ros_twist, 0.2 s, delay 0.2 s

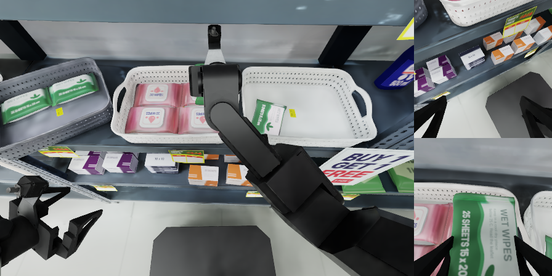R 594 5 121, 75 3 -66, 4 -100 0, 69. L 299 292 61, 62 -34 -71, -50 -87 -1, 93. Base. Camera 219 25 466, 50 -1 -87, -1 -100 0

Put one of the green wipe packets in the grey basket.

right_twist: {linear: {x: 0.000, y: 0.000, z: 0.000}, angular: {x: 0.00, y: 0.00, z: 0.00}}
right_gripper: {position: 0.062}
left_twist: {linear: {x: 0.000, y: 0.000, z: 0.000}, angular: {x: 0.00, y: 0.00, z: 0.00}}
left_gripper: {position: 0.095}
cmd_vel: {linear: {x: -0.004, y: 0.040}, angular: {z: 0.10}}
